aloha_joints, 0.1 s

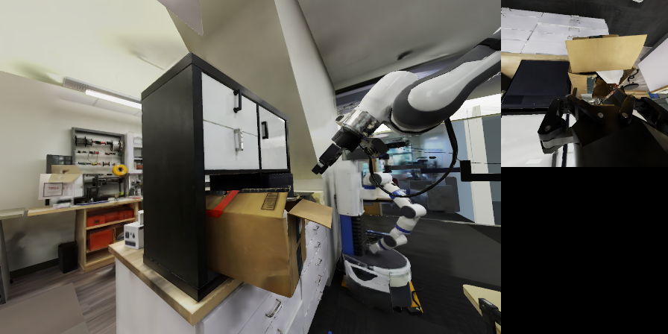R joints 11 -34 -20 -157 -10 168 -4, 507 -50 364, 68 4 -73, -4 100 1, 88. Camera 380 524 370, 57 -82 5, -82 -57 -5
[0.193, -0.599, -0.351, -2.746, -0.170, 2.935, -0.063, 1.00]

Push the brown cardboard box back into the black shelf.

[0.206, -0.695, -0.373, -2.842, -0.189, 2.945, -0.120, 1.00]
